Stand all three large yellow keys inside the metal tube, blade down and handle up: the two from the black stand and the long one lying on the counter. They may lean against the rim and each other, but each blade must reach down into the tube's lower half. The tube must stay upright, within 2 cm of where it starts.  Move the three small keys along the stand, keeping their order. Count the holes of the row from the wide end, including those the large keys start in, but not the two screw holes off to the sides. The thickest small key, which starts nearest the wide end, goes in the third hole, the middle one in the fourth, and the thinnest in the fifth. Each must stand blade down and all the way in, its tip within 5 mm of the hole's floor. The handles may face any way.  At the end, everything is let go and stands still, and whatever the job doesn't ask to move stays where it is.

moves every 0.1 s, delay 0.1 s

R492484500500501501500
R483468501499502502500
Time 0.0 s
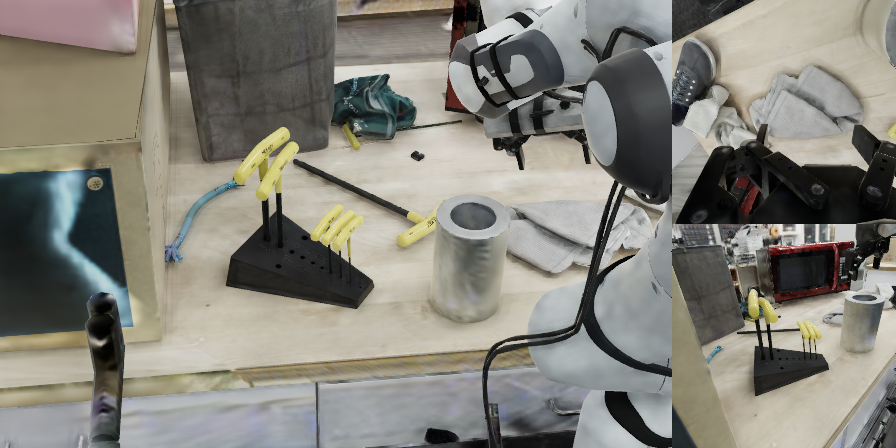C538 R579698543531594512407527525087e576598422

R464451501499504504500
R448438500498505506500
R430444499498507507500
R419455499497508508500
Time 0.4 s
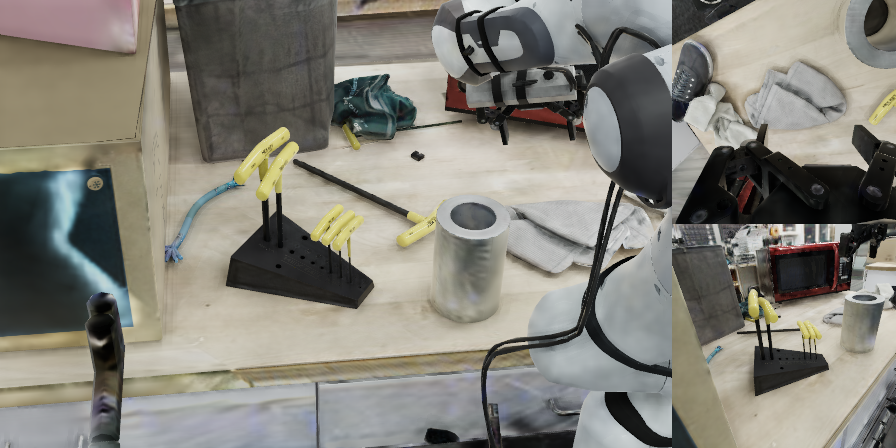C538 R570687545528595511407524527087e576598422

R412474500496508508500
R409490502495508509500
R407499505495509509500
R407502506494509509500
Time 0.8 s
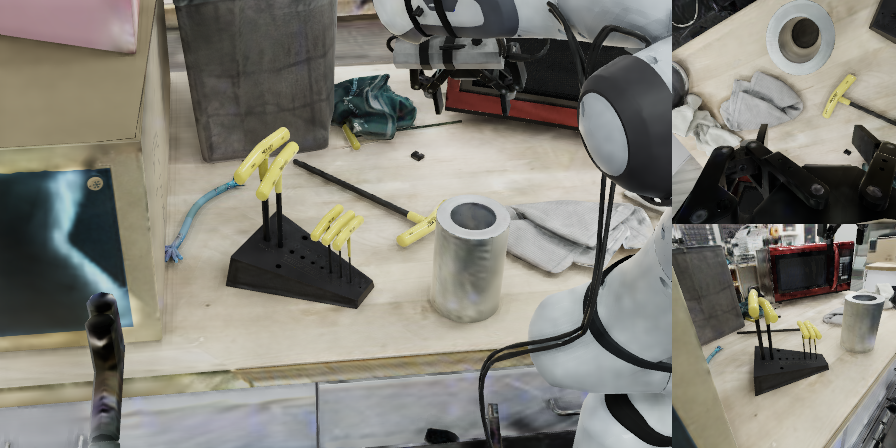C538 R545678544521597510407516533087e575598426

R407502506494509509500
R406500506494509509500
R406499505494509509500
R405499505493509509500
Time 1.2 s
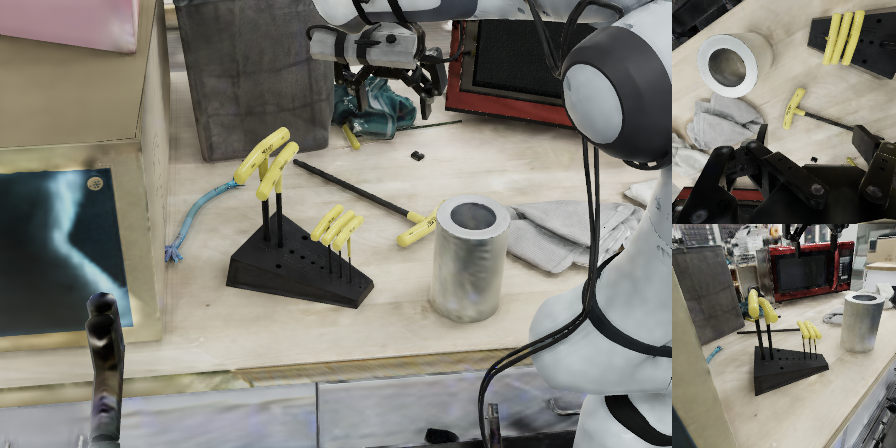C538 R518679546513599508409509540087e572597439

R405499505493509509500
R405499506493508508500
R415499506494508507500
R425499508495507505500
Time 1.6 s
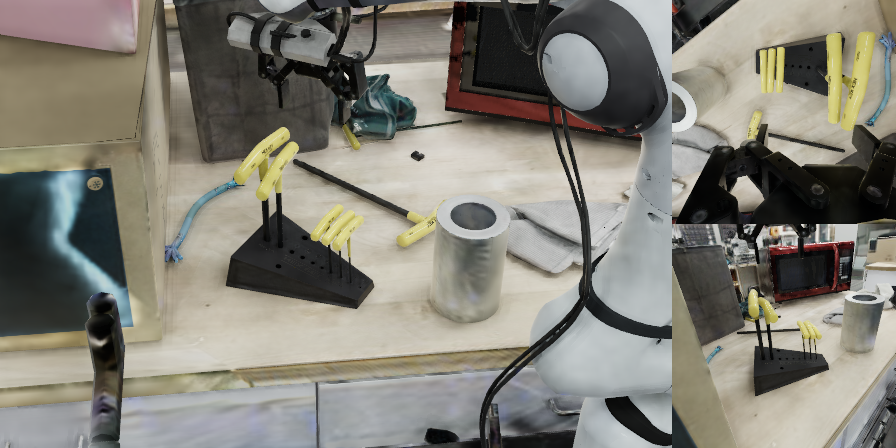C538 R491679546504600504411501546087e569599453

R452499508496505503500
R474498507497503501500
R490497506498502499500
R498495504
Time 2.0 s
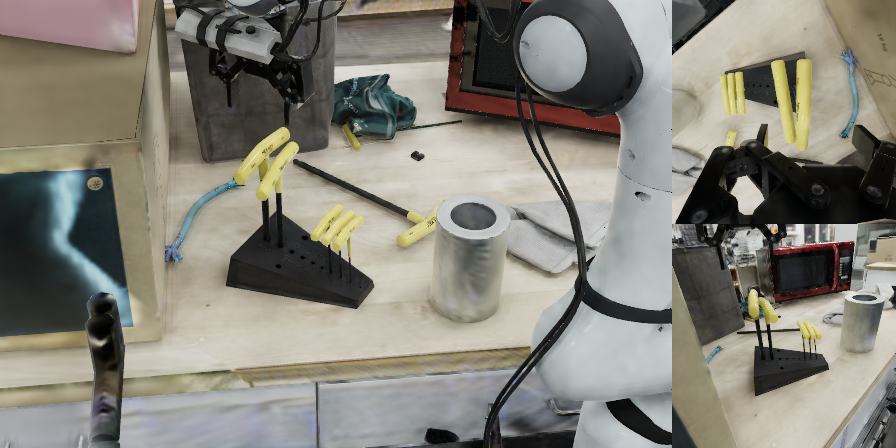C538 R476681547498600501413498549087e565603465

R500494501
R500495499
R499496499
hold
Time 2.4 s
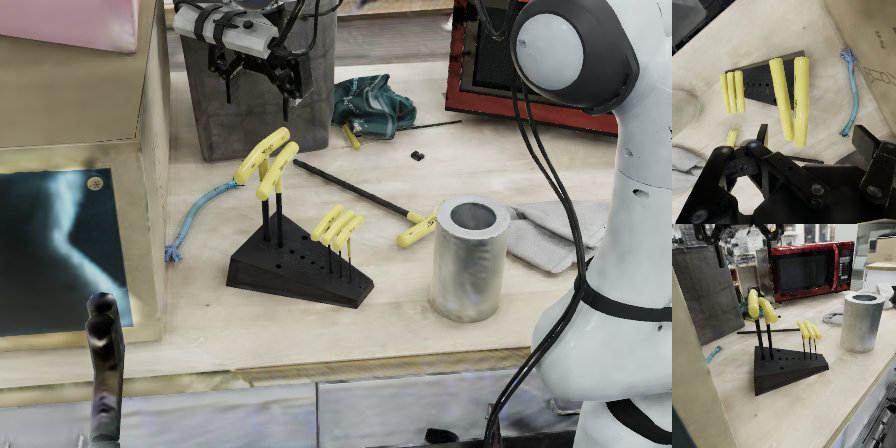C538 R476679548500600500414500550087e564604466

hold
hold
hold
hold
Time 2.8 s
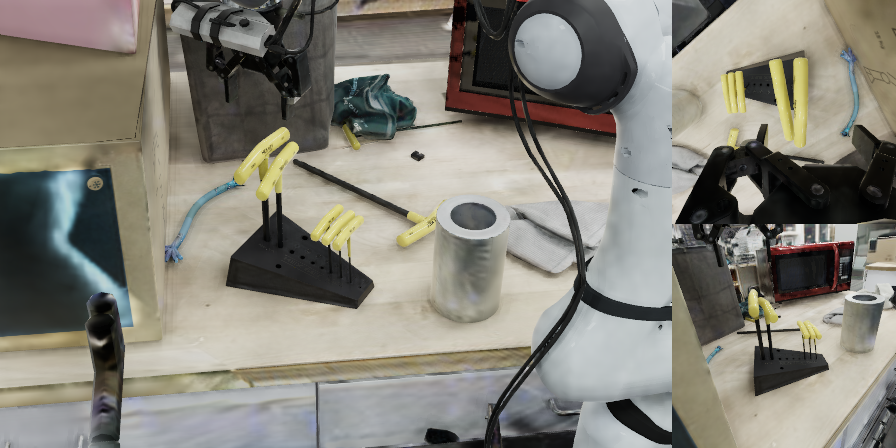C538 R475679548500600500414500550087e564604467

hold
hold
hold
R501511498500499500460
R501520496500498500460
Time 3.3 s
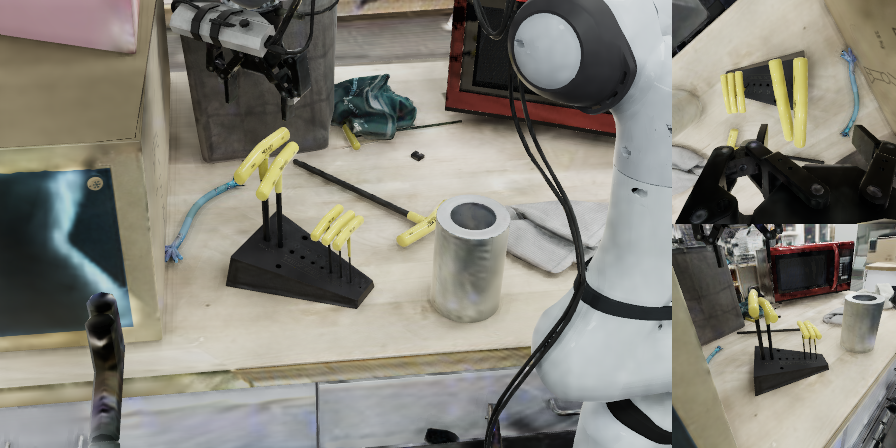C538 R475679548500600500414500550086e564604467

R501524496500497500460
R500527497501497501468
R499525499502496501478
R499522500502496502487
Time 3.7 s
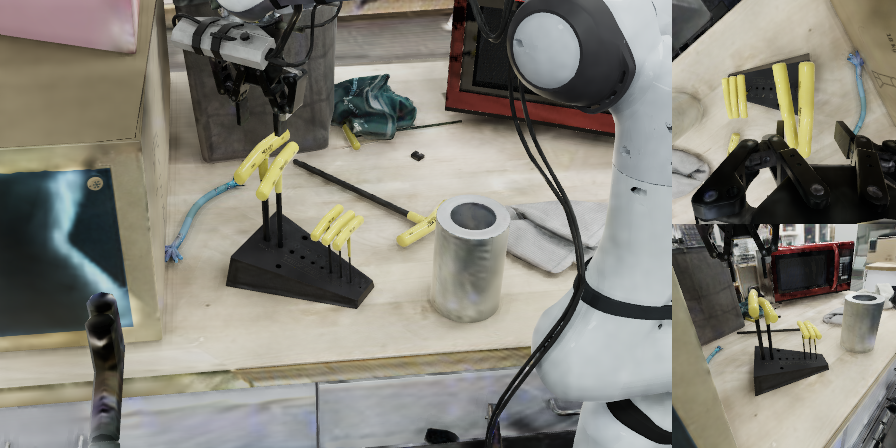C538 R476685546502600498413503550052e564604467

R499517500502497502500
R500515501502497502500
R500514502502497502500
R500514502502497502500
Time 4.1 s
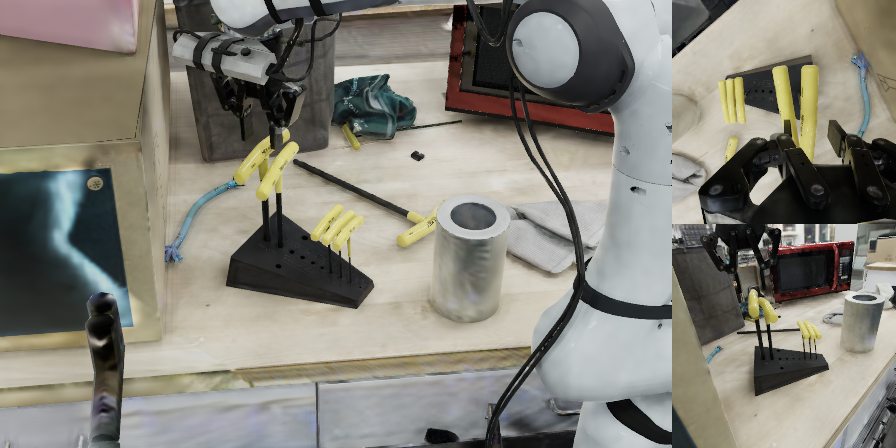C538 R476689546502600498413503549043e564605468

R500514503502497502500
R500514503502497502500
R500511503502498502500
R500508503502498502500
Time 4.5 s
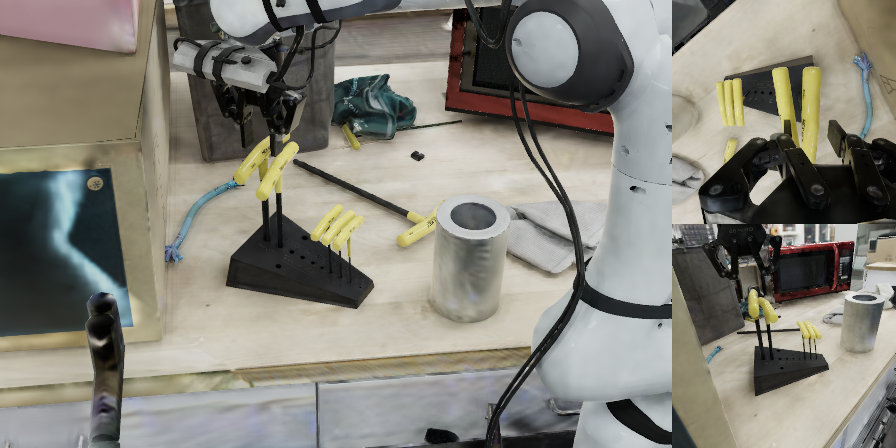C538 R476692546502600498413503549043e563605468

R500506503502498502500
R500505504502498502500
R500505504502498502500
R501504503502498501500
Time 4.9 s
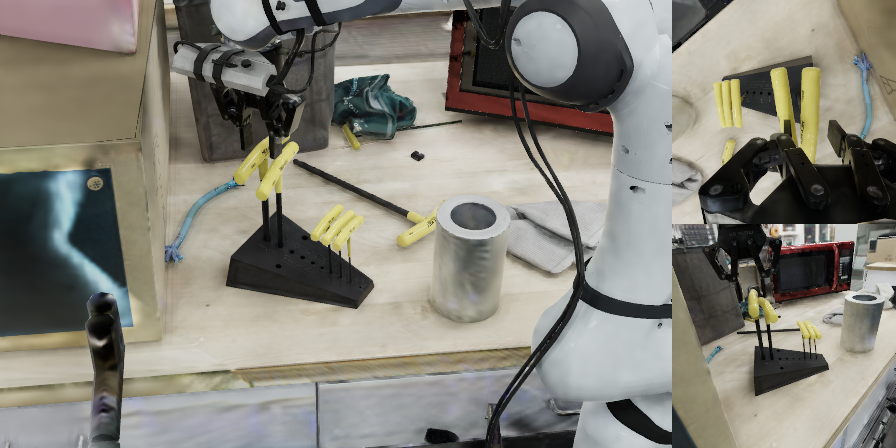C538 R475693546501600498413502548043e563605468

R503502502
R503500501
R503499501
R503498500
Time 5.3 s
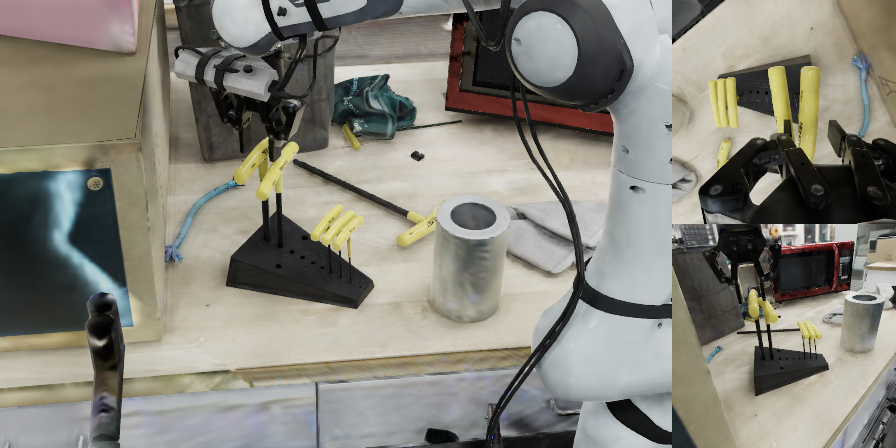C538 R475694546500600499412501547043e563605468

R503497499
R502497499
R501498499
hold
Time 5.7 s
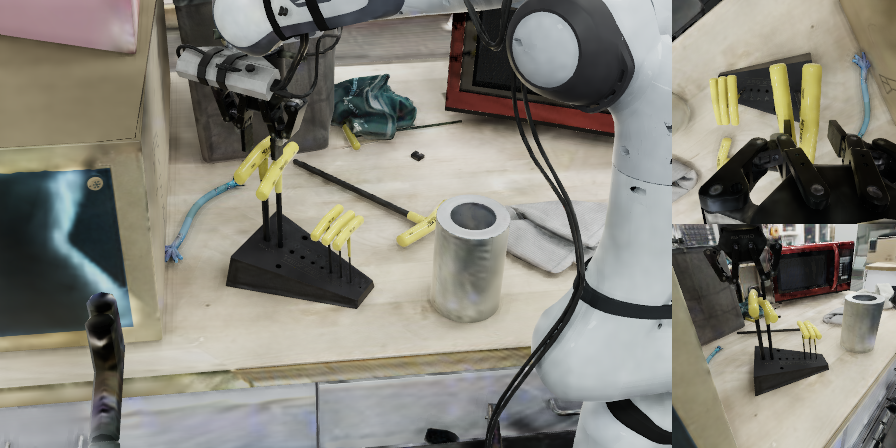C538 R475693547501600500412501547043e564604468

hold
hold
hold
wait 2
R499500499500500501460
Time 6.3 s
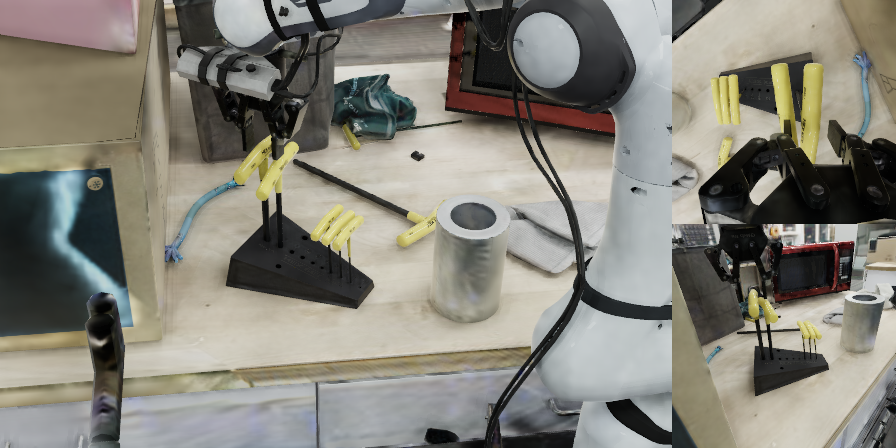C538 R476693547501600500412501547043e564604467

R499500499500500501460
R499500499500500501460
R499500499500500501469
R499500499500500500478
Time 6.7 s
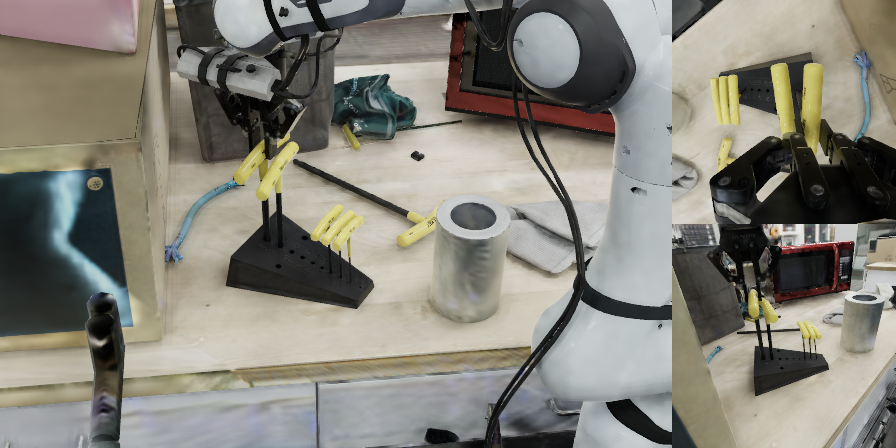C538 R476693547501600500412501547020e564604467

R499500499499500500481
R500500499499500500481
R500500499499500500481
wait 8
R500489499
R500478500
R501467500
